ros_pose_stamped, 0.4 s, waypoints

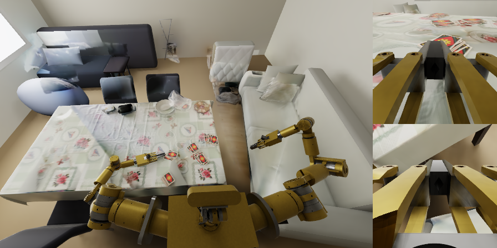R 430 -441 182, 12 47 -88, 88 -47 -13, 0. L 482 270 26, 33 -92 -21, -94 -33 -2, 0. Camera -111 80 1201, 62 -2 -79, -4 -100 -1
right_pose: {position: {x: 0.4303, y: -0.4411, z: 0.1823}, orientation: {x: -0.838, y: -0.485, z: -0.175, w: 0.178}}
right_gripper: {position: 0.0000}
left_pose: {position: {x: 0.4817, y: 0.2696, z: 0.0262}, orientation: {x: 0.632, y: -0.453, z: 0.517, w: 0.358}}
left_gripper: {position: 0.0000}

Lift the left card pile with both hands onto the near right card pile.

right_pose: {position: {x: 0.4303, y: -0.4408, z: 0.1825}, orientation: {x: -0.838, y: -0.486, z: -0.176, w: 0.178}}
left_pose: {position: {x: 0.4885, y: 0.2711, z: 0.0278}, orientation: {x: 0.625, y: -0.461, z: 0.514, w: 0.364}}
